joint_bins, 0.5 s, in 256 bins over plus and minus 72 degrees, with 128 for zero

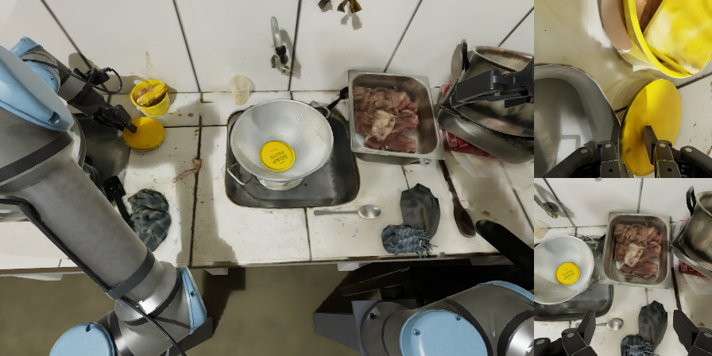R joints -74 -55 -112 -79 84 16, 372 -372 551, 44 -1 -90, -3 -100 -1, 88. L joints -58 -125 -88 -77 71 46, 611 423 176, -9 -47 -88, -16 -86 47, 32. Camera 68 2 901, 44 -3 -90, -3 -100 1

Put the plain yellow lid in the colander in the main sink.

128 128 128 128 128 128 255 129 129 134 113 123 132 0
